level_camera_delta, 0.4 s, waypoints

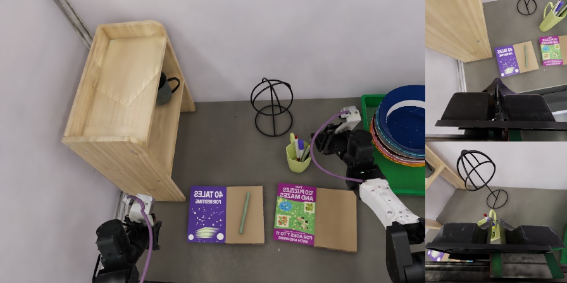R 169 981 522, -41 28 87, 88 38 29, 17. L -305 877 232, 20 58 79, 97 0 -25, 0. Camera 1154, -15 87 47, 99 17 0

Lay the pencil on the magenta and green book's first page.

R492525500499502502499
